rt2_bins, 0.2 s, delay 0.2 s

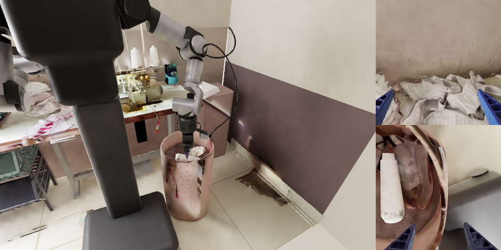R -144 -386 -124, 3 -9 -100, -92 38 -6, 56. L 442 215 229, 95 -15 -27, -15 -99 2, 103. Camera -855 -107 520, 79 -31 -52, -36 -93 0

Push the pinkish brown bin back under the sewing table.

0 128 127 112 130 128 129 116 128 128 128 128 128 128 0
